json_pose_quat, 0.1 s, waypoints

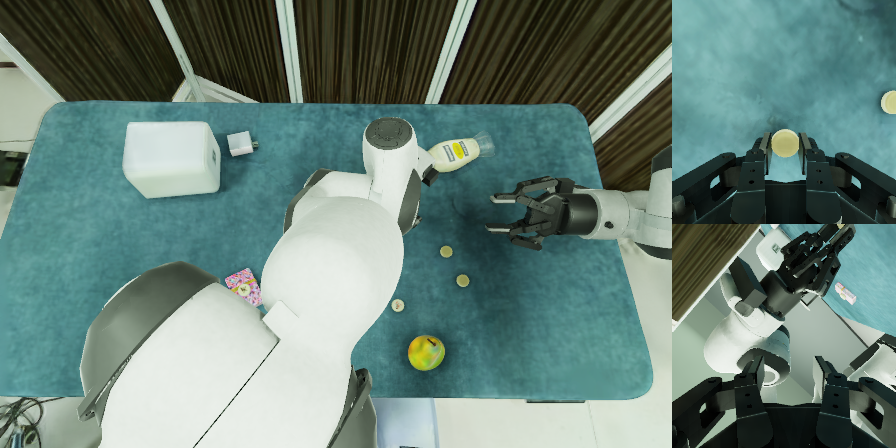R 512 -259 206, -8 100 0, -70 -6 -71, 44. L 557 -96 42, 1 -17 -99, -64 -75 12, 24. Camera 204 10 854, 37 3 -93, 9 -100 1
{"right": {"position": [0.512, -0.259, 0.206], "rotation": [0.642, -0.664, 0.244, 0.295], "gripper": 0.044}, "left": {"position": [0.557, -0.096, 0.042], "rotation": [0.079, 0.936, -0.341, 0.034], "gripper": 0.024}}

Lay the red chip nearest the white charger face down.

{"right": {"position": [0.511, -0.262, 0.207], "rotation": [0.639, -0.667, 0.245, 0.296], "gripper": 0.045}, "left": {"position": [0.559, -0.098, 0.033], "rotation": [-0.002, 0.939, -0.343, -0.003], "gripper": 0.001}}
